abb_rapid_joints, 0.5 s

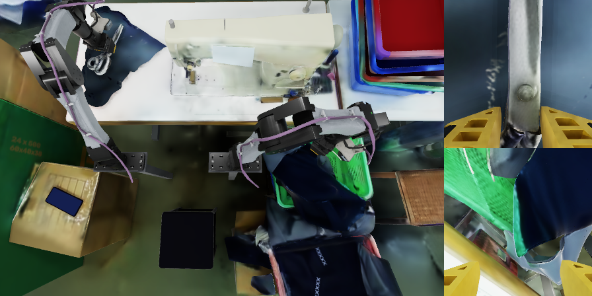R joints -78 103 76 -64 0 52, 66 -545 82, 0 2 -100, -76 65 1, 57. L joints 12 134 113 -61 7 25, 482 312 47, 18 -9 -98, -24 -97 5, 26. Camera -122 -199 873, 20 2 -98, 1 -100 -2
T_ROB_R: MoveAbsJ [-78.2,103.0,76.1,-63.9,-0.4,51.8], vmax, fine, tool0;
T_ROB_R: g_MoveTo 56.6;
T_ROB_L: MoveAbsJ [12.1,133.9,113.1,-60.5,7.3,24.9], vmax, fine, tool0;
T_ROB_L: g_MoveTo 26.4;

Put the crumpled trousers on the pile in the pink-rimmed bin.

T_ROB_R: g_MoveTo 55.4;
T_ROB_L: MoveAbsJ [12.3,130.1,114.6,-61.6,7.1,24.7], vmax, fine, tool0;
T_ROB_L: g_MoveTo 0.0;
